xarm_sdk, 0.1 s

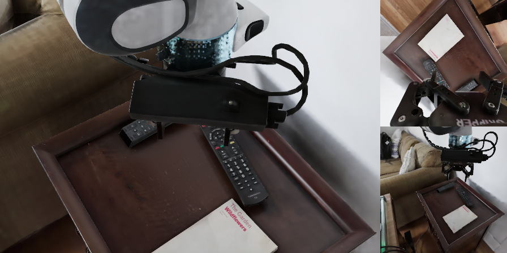R 493 -31 249, -1 -1 -100, -78 63 1, 88. Camera 274 -375 784, 33 53 -78, 85 -53 0
arm.set_servo_cartesian([493.2, -31.2, 249.2, 179.6, -0.7, -128.8])
arm.set_gripper_position(850)

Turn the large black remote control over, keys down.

arm.set_servo_cartesian([520.3, -37.8, 217.2, 180.1, 1.2, -121.4])
